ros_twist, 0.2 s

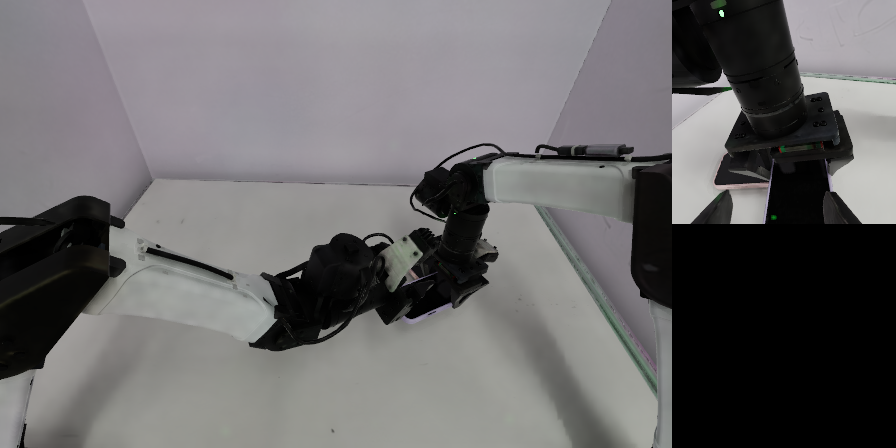R 336 -199 69, -6 3 -100, 88 47 -4, 75. L 289 -124 167, 56 -79 -24, -82 -52 -23, 55. Camera -91 4 594, 76 0 -66, 2 -100 1

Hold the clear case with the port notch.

right_twist: {linear: {x: 0.007, y: -0.083, z: -0.019}, angular: {x: 0.23, y: 0.12, z: -0.52}}
right_gripper: {position: 0.035}
left_twist: {linear: {x: 0.000, y: 0.000, z: -0.005}, angular: {x: 0.93, y: -1.32, z: -0.39}}
left_gripper: {position: 0.023}
